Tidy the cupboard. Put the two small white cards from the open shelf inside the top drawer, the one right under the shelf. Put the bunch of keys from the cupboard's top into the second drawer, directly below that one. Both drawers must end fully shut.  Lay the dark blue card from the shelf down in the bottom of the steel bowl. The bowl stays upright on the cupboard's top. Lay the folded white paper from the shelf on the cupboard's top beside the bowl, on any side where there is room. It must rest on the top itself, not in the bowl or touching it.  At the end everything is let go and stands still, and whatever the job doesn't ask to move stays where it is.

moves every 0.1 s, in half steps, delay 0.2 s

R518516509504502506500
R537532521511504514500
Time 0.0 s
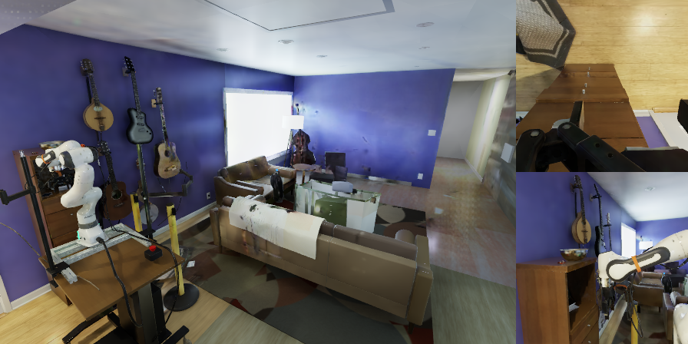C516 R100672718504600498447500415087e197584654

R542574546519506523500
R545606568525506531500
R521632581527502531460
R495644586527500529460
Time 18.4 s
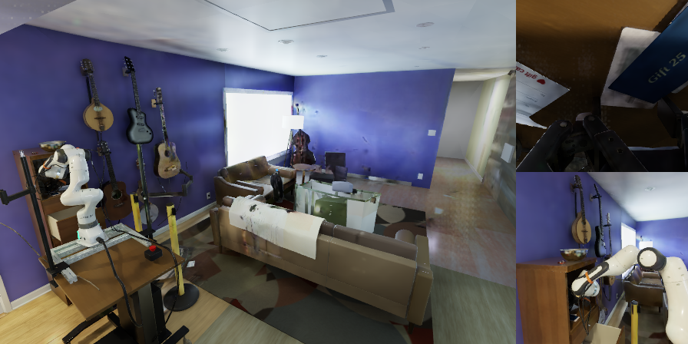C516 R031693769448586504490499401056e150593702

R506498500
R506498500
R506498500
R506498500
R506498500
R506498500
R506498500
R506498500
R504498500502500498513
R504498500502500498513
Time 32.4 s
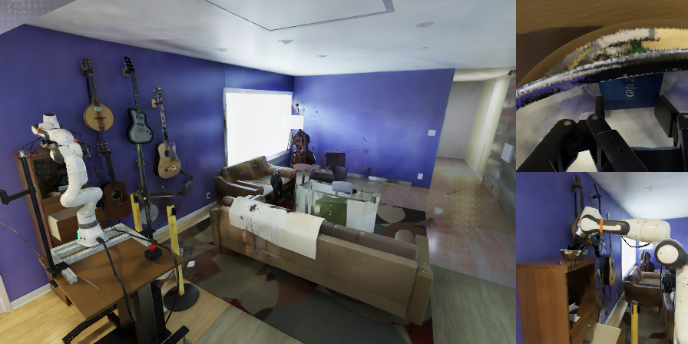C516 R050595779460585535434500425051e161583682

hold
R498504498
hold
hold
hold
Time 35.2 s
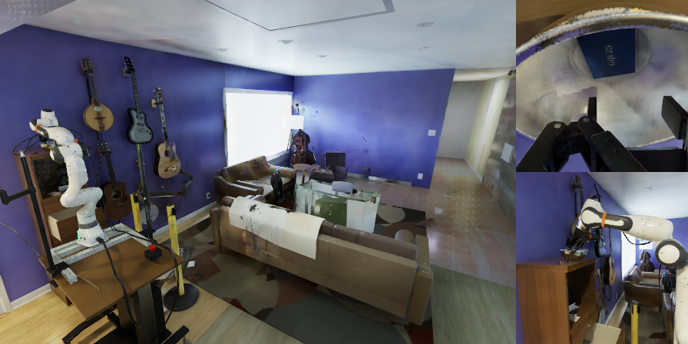C516 R050583773457583536429494430063e160583682

R386436394491534516500
R368490395494530508482
R362526399498524502482
R389556422500528494485
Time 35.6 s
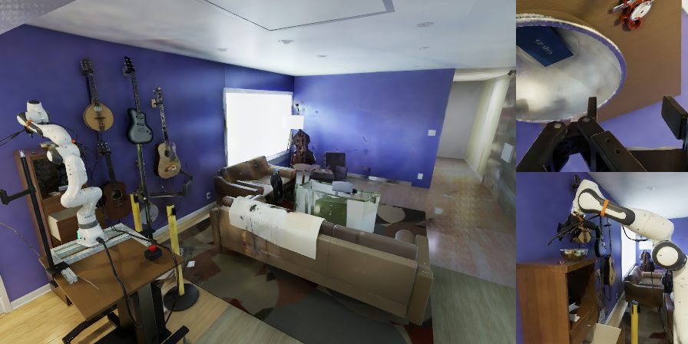C516 R040568755455581539419482444062e153585682

R420572443500532488495
R479578487499542482500
R527578519499548476500
R554562540501546478500
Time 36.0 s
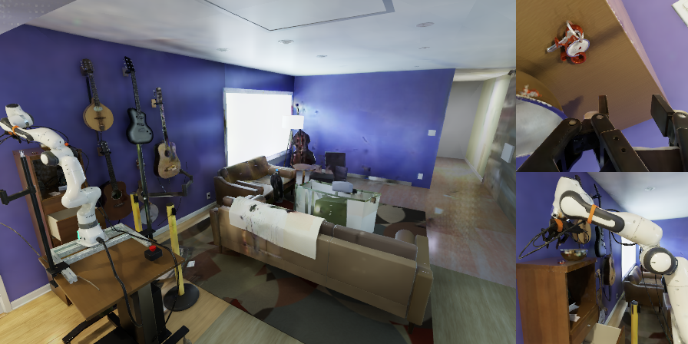C516 R026578743466583544410485458045e141590682

R564546548501540480500
R551528536501528486500
R537518523502520490500
R518508509502510494500
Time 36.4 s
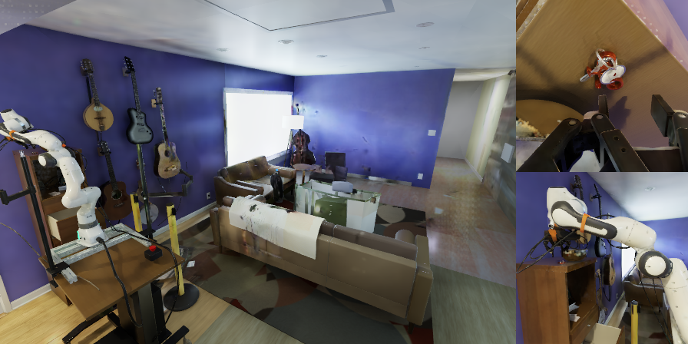C516 R033589749488587548402497481045e136593683

R506502500
R500500496
R496498494
R496498494
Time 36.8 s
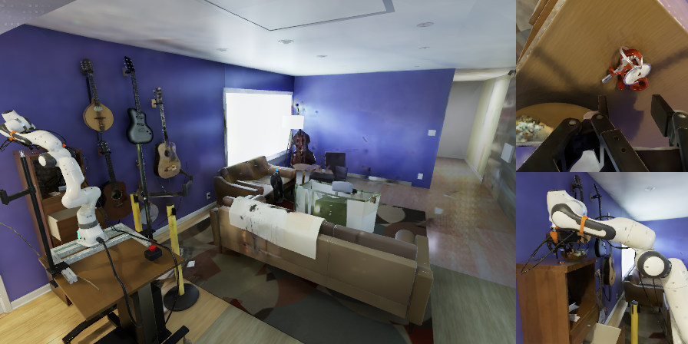C516 R037591751493587548401500487045e136593683

R496498494
R496498496
R496498496
hold
hold
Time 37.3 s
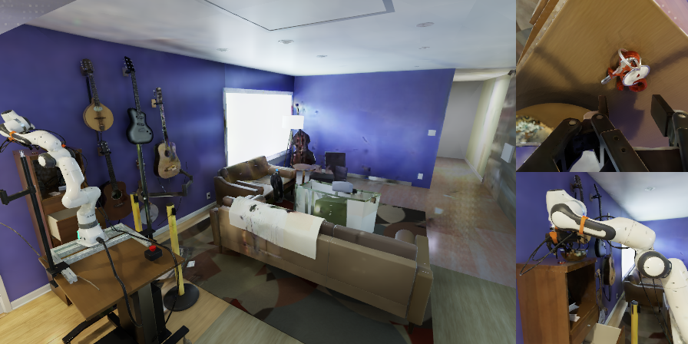C516 R037591751494587549401500487045e136593683

hold
hold
hold
hold
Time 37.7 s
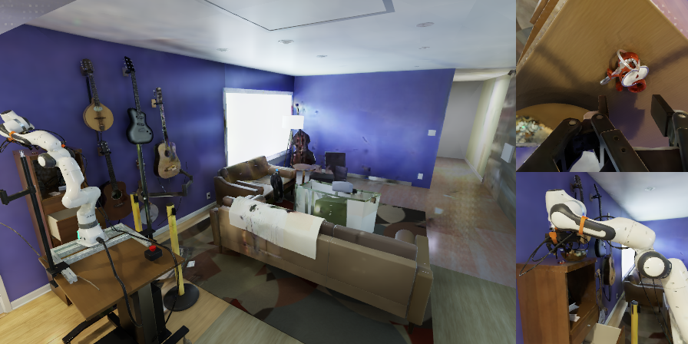C516 R037591750494587549401500487045e136593682

hold
hold
hold
hold
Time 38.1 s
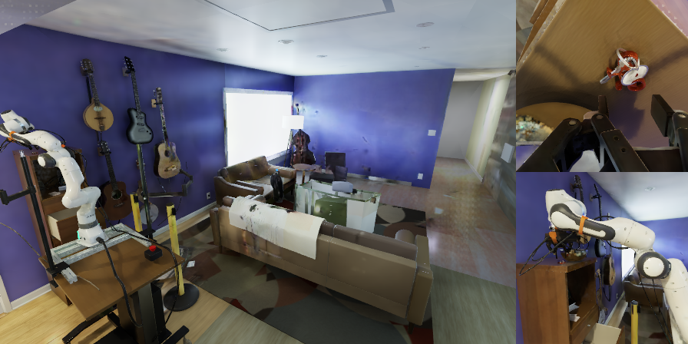C516 R037590751494587550401500487045e135593683

R498516508
R495532516
R493538518
R491538520
R493530516
R496524512
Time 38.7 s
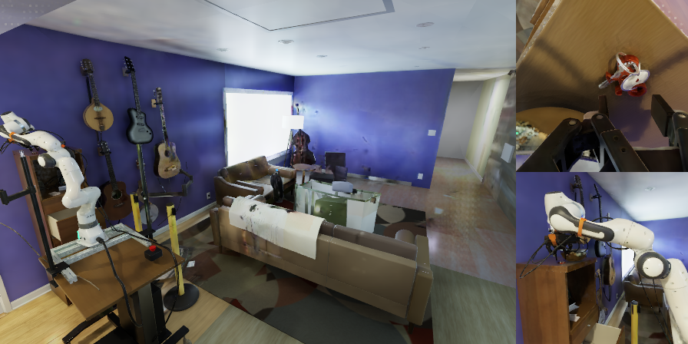C516 R036594752495587549401502487045e135594683

R498518508
R500516506500500506500
R502512504500500506500
R504508502498500506500
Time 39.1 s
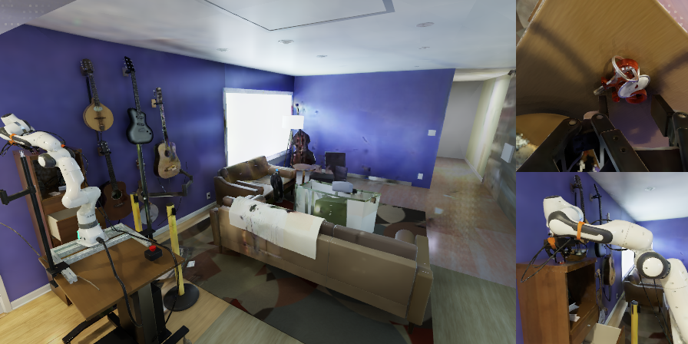C516 R035597754496587550401503487045e135594683

R506504500498500506500
R506504500498500506500
R504504500498500506460
R504504500498500506460
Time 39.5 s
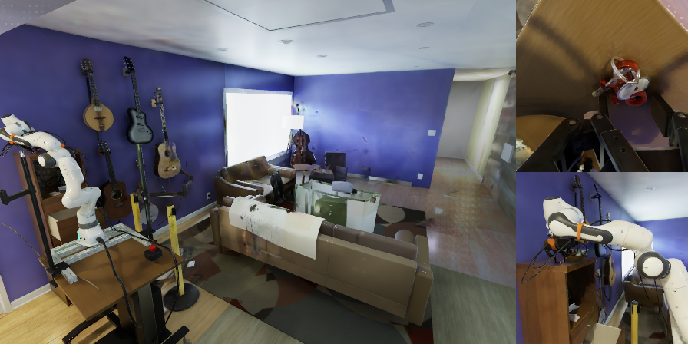C516 R034598754496587550401503487045e136593683

R506508498498500504460
R504518494496500502468
R502524492496500500478
R498524494496500498489
